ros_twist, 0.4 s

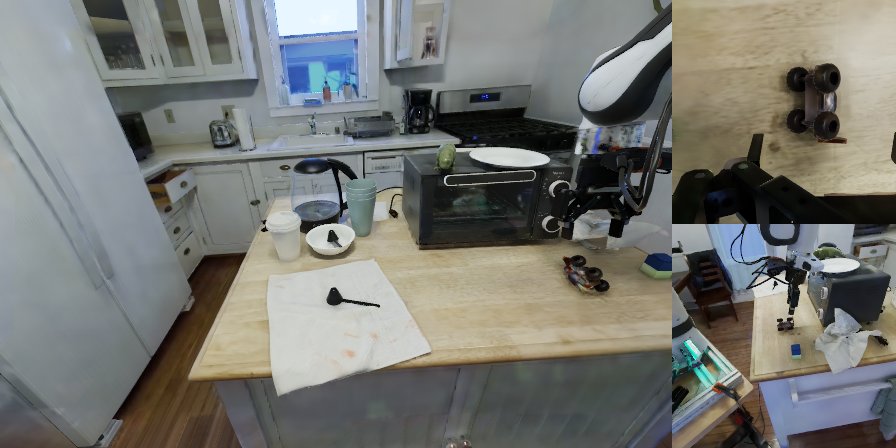R 369 -219 99, -17 14 -97, 66 75 -1, 88. Camera 316 473 417, 71 -53 -46, -63 -77 -7

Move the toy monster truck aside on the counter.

twist: {linear: {x: 0.001, y: -0.001, z: 0.001}, angular: {x: 0.00, y: 0.00, z: 0.01}}
gripper: {position: 0.088}
